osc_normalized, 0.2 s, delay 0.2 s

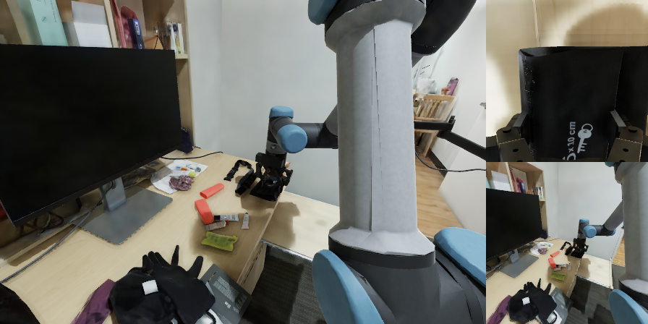R 405 383 63, 0 0 -100, 6 100 0, 56. Camera -303 222 533, 82 33 -46, 40 -92 6

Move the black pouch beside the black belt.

[0.001, -0.001, -0.014, 0.001, 0.001, -0.007, -1.00]
